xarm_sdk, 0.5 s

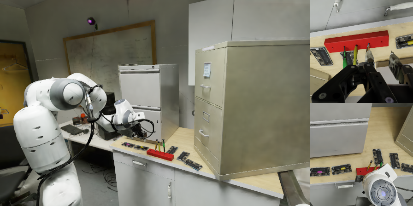R 573 93 168, 48 -4 -87, 12 99 2, 34. Camera -193 -564 669, 80 56 -23, 57 -82 -4
arm.set_servo_cartesian([573.2, 92.9, 167.6, 178.7, 29.1, 172.3])
arm.set_gripper_position(324)

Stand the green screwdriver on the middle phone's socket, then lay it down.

arm.set_servo_cartesian([580.5, 38.8, 174.2, 167.6, 33.6, 182.8])
arm.set_gripper_position(323)
